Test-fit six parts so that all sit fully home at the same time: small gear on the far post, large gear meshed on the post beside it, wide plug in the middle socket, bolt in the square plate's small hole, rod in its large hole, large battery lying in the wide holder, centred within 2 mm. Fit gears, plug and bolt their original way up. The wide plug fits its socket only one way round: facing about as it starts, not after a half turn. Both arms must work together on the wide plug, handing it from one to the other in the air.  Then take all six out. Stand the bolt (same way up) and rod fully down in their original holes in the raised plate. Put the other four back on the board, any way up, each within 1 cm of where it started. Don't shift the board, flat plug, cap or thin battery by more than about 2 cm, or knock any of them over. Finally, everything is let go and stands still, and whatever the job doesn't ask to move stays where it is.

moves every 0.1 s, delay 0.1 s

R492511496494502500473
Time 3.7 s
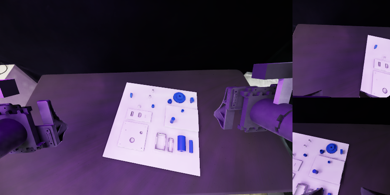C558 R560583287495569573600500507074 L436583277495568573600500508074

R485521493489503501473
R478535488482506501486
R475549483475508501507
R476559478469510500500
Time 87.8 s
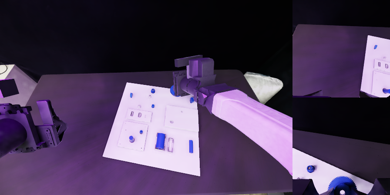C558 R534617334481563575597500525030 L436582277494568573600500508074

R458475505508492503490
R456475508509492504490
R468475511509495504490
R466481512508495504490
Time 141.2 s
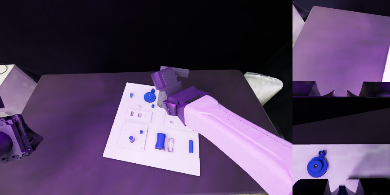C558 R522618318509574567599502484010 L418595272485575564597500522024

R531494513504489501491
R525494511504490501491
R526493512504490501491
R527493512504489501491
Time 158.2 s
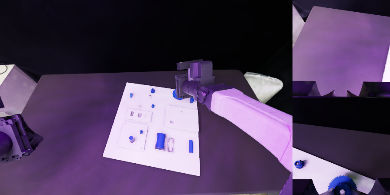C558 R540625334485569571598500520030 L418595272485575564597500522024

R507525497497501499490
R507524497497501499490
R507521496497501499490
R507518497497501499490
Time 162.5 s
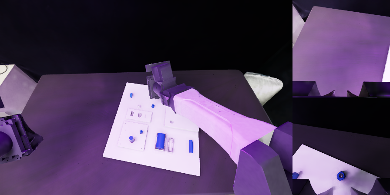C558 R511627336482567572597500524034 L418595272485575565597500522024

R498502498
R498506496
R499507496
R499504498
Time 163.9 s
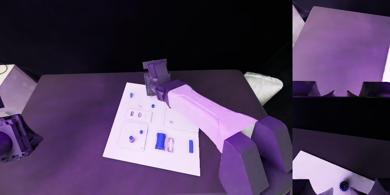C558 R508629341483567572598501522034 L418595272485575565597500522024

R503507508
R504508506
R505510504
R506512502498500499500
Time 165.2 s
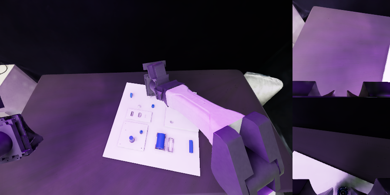C558 R509634344485568572598500521034 L418595272485575565597500522024

hold
R497500499
R497500499
R498500499
R498500499
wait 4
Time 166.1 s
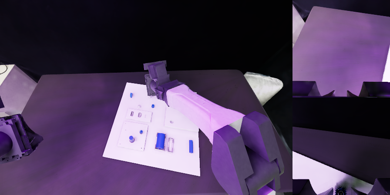C558 R509634344485568572598500521034 L418595272485575565597500522024

R499500500500499500466
R499500500500499500466
R499500500500500500480
R500500500501500500483
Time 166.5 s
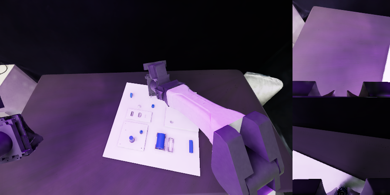C558 R509634344484568571598500522018 L418595272485575565597500522024

R500500500501501500483
R501500500500501500483
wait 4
R500491501502500501490
R500483502503500501490
R499475503505500502490
R498467504506500503490
R498459504507500503490
R498450504508500504490
R498451504508500504490
R499455504507500503490
R499462504507500503490
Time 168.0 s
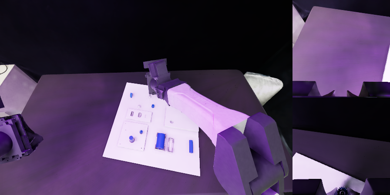C558 R509631344483567572598501522018 L418595272485575565597500522024

R499466503506500503490
R498467503506500503490
R498467503506500502490
R499471503505500502490
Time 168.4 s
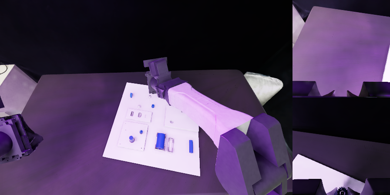C558 R509628344483566573598501522018 L418595272485575565597500522024

R500480502504500501490
R500493501
R500504500
R501507500
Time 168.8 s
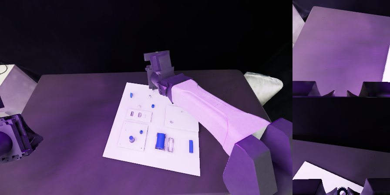C558 R508620345481562577598502522018 L418595272485575565597500522024

R501507500
R501507500
R501507500
R501507500
R501506500
R501506500
R501506500
R507500494500506501490
R513493488501512502490
R523493482500519502490
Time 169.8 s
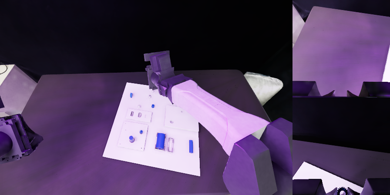C558 R509621345483562577598501521018 L418595272485575565597500522024

R528482481501524504490
R529472483504527506490
R529471483505528507490
R530477481504529507490
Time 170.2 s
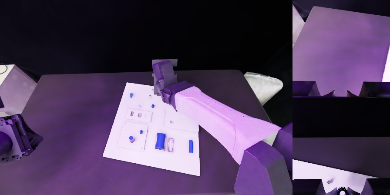C558 R518623338500564577600500500018 L418595272485575565597500522024

R531485479502529506490
R529492479500527505490
R528497478499525504490
R521505479496519502490
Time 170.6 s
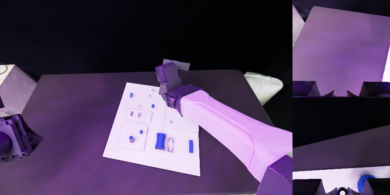C558 R526621334517561577597504475018 L418595272485575565597500522024

R516511480495514501490
R510516483493509500490
R506521484492506500490
R504519486493504499490
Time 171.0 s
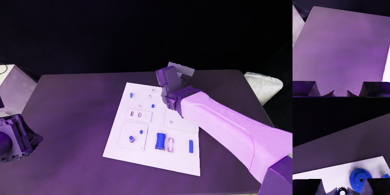C558 R530623331525563574593505464018 L418595272485575565597500522024

R503524487492503499490
R503528487492502498490
R502531486491502498490
R502528486492502498490
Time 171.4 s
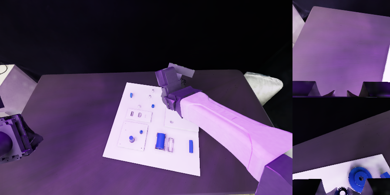C558 R530625331526564573593504462018 L418595272485575565597500522024

R501525487493501499490
R501523488493501499490
R500521490494501499490
R500522491494501499490
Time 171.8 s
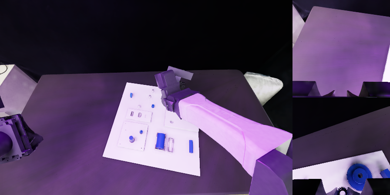C558 R531628330527565571593502462018 L418595272485575565597500522024

R499522491495501500490
R499520491495501500490
R499518492496501500490
R498515493497501500490
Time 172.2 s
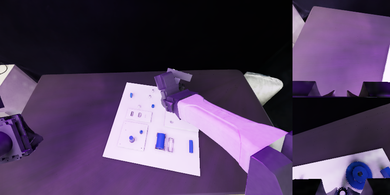C558 R531630329528566569593501462018 L418595272485575565597500522024

R498514494497501500490
R498513494497501501490
R498513495497501501490
R499511495
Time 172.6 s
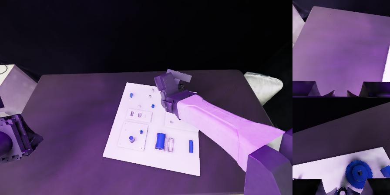C558 R531632328528567569592500462018 L418595272485575565597500522024

R499508496
R499504497
R499501498
hold
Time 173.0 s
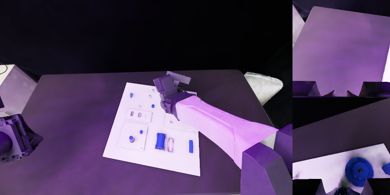C558 R531634328528568568592500461018 L418595272485575565597500522024

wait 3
R500499499
R500498499
R500498499500500500516
R500498499500500500516
R500498499500500500515
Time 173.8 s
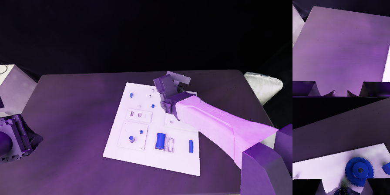C558 R531634328528568568592501461027 L418595272485575565597500522024

R500498499
R501498499
R501498499
R501498499
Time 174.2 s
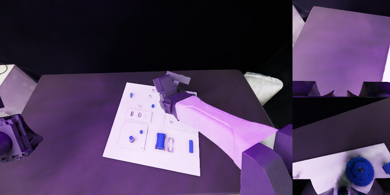C558 R530634327528568568592500461032 L418595272485575565597500522024

R501498499
R501488499501500500500
R500478500503500501500
R500471501504500502500
R499463502506500503500
R498457503507500503500
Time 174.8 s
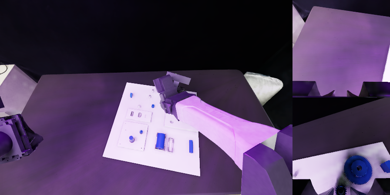C558 R531633326529569567592499461032 L418595272485575565597500522024

R498456504508500504500
R494457499511496504500
R491458494513492503500
R483464485514484503500
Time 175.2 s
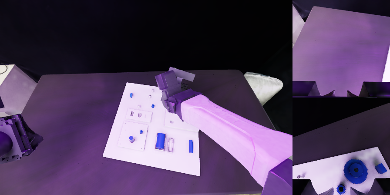C558 R531626325527566570592503462032 L418595272485575565597500522024

R474466484516478503500
R468469484516474503500
R465469485516472503500
R464469486516471504500
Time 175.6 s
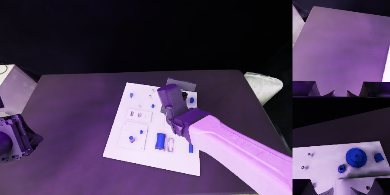C558 R527624313514564576598504479032 L418595272485575565597500522024

R465469485516471504500
R466469484516471504500
R465470483516471503500
R465471481516471503500
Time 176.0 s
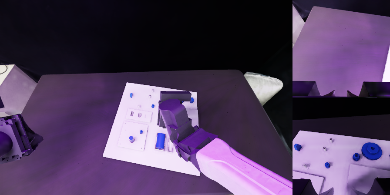C558 R519624303492560580600506506032 L418595272485575565597500522024

R465472480515470503500
R466472479515470503500
R467472479515471503500
R467473477515471504500
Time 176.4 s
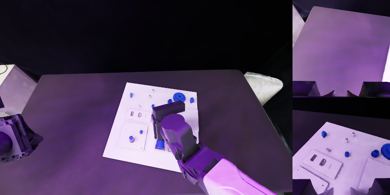C558 R511623293470556577594505533032 L418595272485575565597500522024

R467474476515471504500
R471482480512475502500
R474489484510479501500
R479499491507485500500
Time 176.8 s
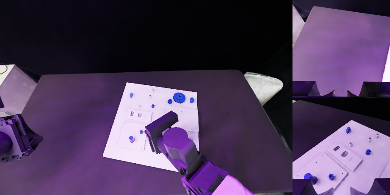C558 R504623284451553570583503556032 L418595272485575565597500522024

R485509495504490499500
R489506500503494499500
R493502503504496500500
R494495505505497501500
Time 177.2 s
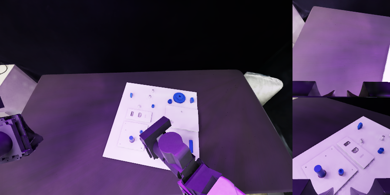C558 R501627280447555564578502562032 L418595272485575565597500522024

R494492506505497501500
R494492507505497502500
R494492506505497502500
R494492506505498502500
